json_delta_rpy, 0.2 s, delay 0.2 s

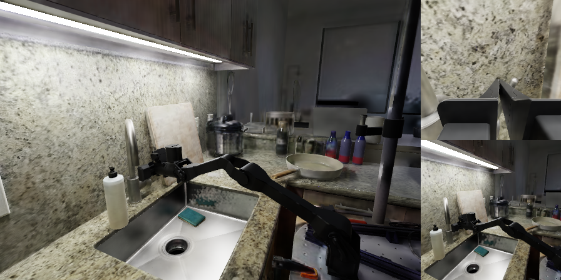R 743 -127 124, 99 -15 -8, -15 -99 -1, 0. Camera 110 544 457, 42 -88 -24, -90 -43 -1

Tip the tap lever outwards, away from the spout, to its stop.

{"arm": {"position": {"x": -20.3, "y": 12.1, "z": 5.9}, "rotation": {"roll": 0.4, "pitch": 0.8, "yaw": 0.3}}}
